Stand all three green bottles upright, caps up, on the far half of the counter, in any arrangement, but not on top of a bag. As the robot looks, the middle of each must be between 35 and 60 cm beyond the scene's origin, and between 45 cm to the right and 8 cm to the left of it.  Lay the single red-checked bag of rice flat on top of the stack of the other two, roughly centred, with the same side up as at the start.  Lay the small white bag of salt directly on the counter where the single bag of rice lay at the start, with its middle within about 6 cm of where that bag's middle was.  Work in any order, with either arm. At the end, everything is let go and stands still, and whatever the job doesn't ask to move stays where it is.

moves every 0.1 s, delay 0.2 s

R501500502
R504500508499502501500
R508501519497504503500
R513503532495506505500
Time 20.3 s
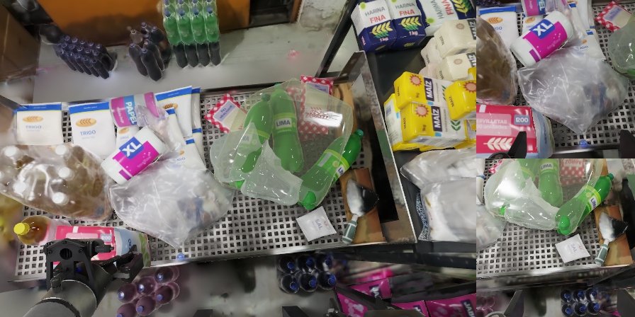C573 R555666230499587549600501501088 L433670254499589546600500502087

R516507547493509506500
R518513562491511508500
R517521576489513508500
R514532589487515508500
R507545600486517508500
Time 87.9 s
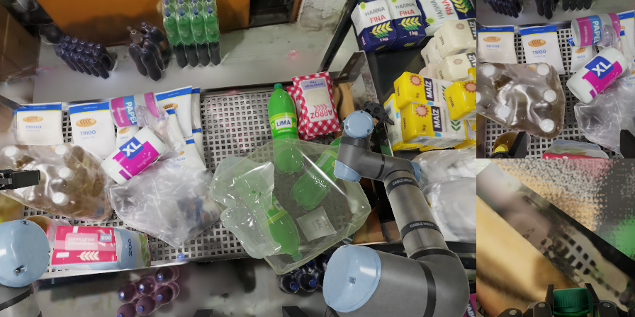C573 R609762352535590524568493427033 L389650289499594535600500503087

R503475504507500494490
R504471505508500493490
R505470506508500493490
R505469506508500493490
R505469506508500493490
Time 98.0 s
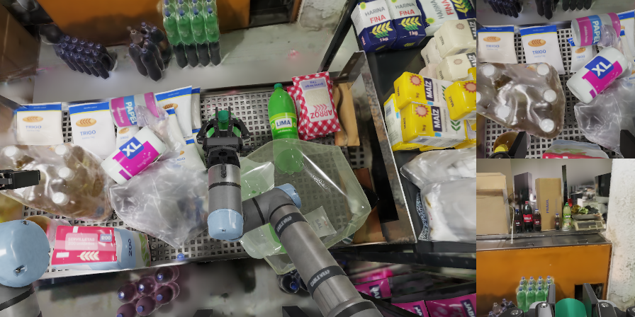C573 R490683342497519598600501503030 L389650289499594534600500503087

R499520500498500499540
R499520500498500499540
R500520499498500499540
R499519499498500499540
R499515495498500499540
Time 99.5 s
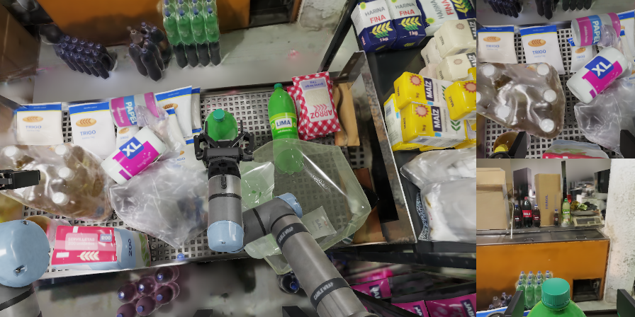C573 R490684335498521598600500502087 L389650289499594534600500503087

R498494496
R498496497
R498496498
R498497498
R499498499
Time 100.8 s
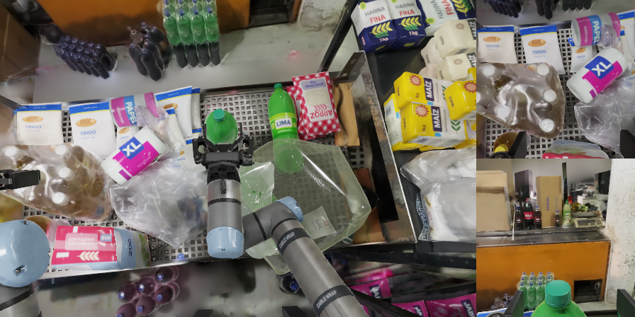C573 R490681332497521598600501503087 L389650289499594534600500503087

R561538484476512513500
R575549473471515517500
R584559460467519519500
R589566446465523521500
R588569435464526522500
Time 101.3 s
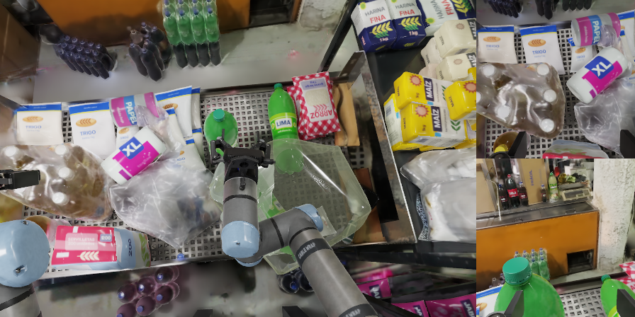C573 R503690329503540592599511493087 L389650289499594534600500503087

R582568427466527521500
R572563425469527519500
R559554431474524516500
R543541445480519512500
R527527463487513508500
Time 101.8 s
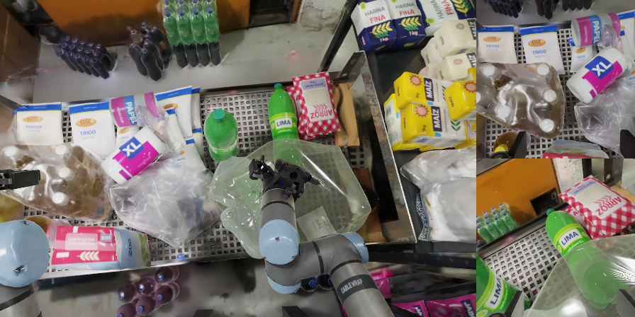C573 R528709310511570570589524462087 L389650289499594534600500503087

R516516478492508505500
R508509489496504502500
R504505495
R503503498
R502502499
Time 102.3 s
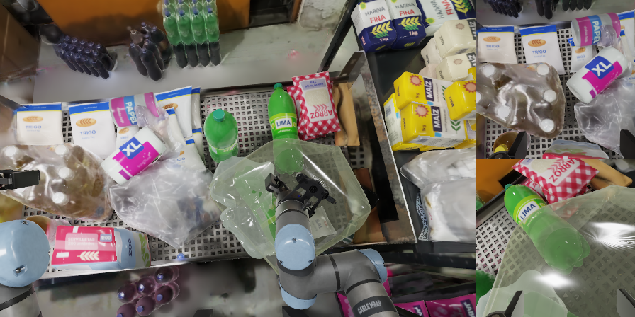C573 R536717299513580558581525447087 L389650289499594534600500503087

hold
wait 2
R504505499498501501500
R514521495492504504500
R527542487483509508500
R541564475473515514500
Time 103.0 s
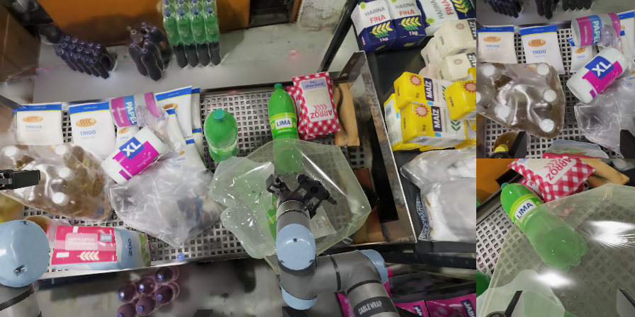C573 R537718298513581557581525446087 L389650289499594534600500503087

R551580461464522519500
R555585447458527524500
R551581437456531527500
R543568434458532528500
R532552439463531526500
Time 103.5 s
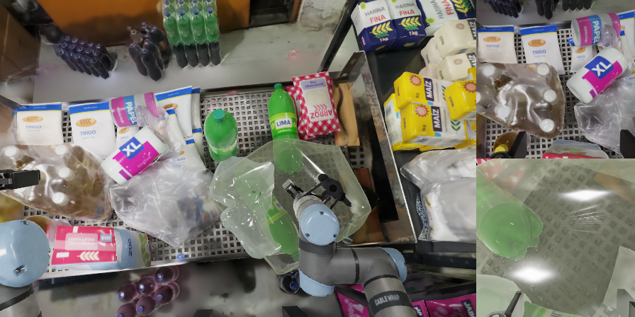C573 R550737290507595530567518428087 L389650289499594534600500503087

R521535451472525521500
R512521468481517514500
R506511481489510509500
R502505491495505505500
R501502496498502502500
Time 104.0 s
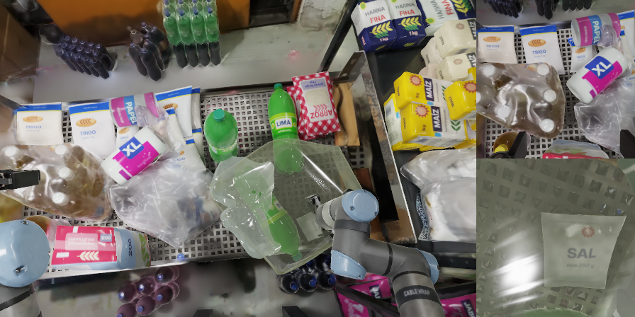C573 R559753273487599496541502409087 L389650289499594534600500503087

hold
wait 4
R500512502500501500500
R500537503
R500562503500503500500
R500567501500503500500
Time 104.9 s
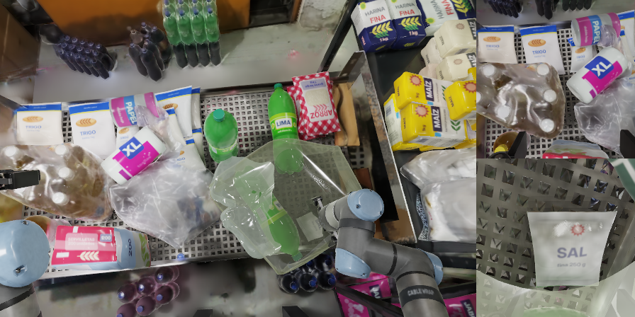C573 R560755271484598493538500407087 L389650289499594534600500503087

R500554499
R500536499
R500520499
R500510500
R500504500
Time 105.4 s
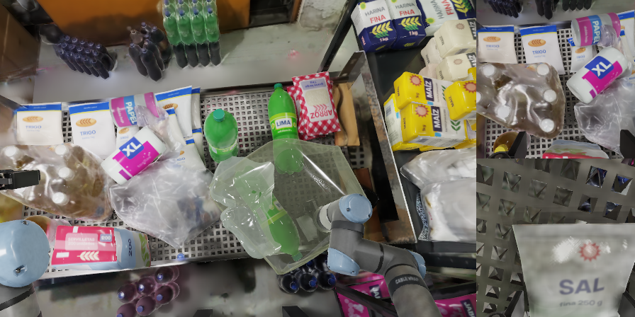C573 R560770272484598494535500406087 L389650289499594534600500503087

hold
hold
R500500500500500500460
R500499500500500500460
R500499500500500500460
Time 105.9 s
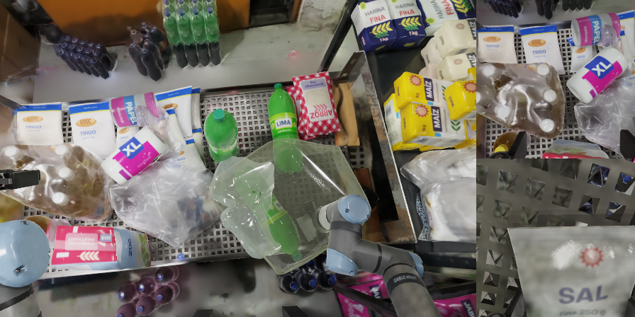C573 R560772272484598494535500406087 L389650289499594534600500503087

hold
R500499500500500500460
R500499500500500500460
R500493500500500500460
R500487500500500500460
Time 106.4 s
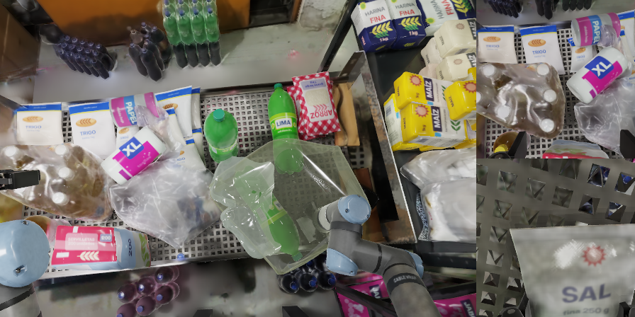C573 R560772272484598494535500406071 L389650289499594534600500503087

R501481501
R501477501
R501476501
R500475501
R500475501
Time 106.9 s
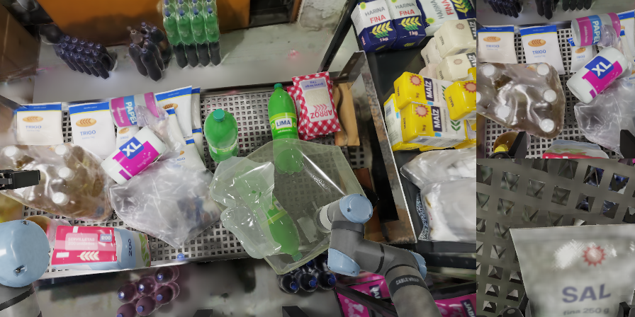C573 R560768271484598494535500406071 L389650289499594534600500503087

R500476501
R500482501
R500488501
R500493501
R500496501
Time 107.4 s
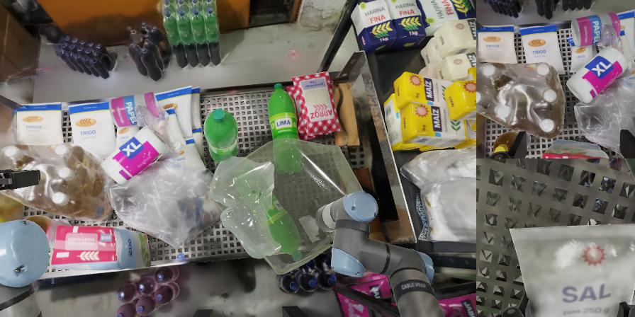C573 R560762271484598494535500406071 L389650289499594534600500503087

R500498501
hold
hold
R499499504
R496493516
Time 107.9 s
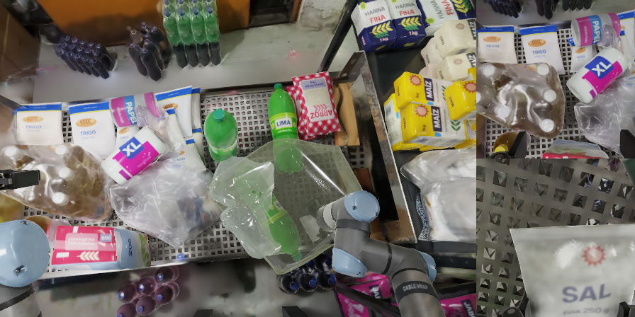C573 R560760272484598494535500406071 L389650289499594534600500503087

R491483533500501501490
R483473552500503501490
R474461570500504501490
R464452583499505501490
R454444591499505501490
R446440592499505501490
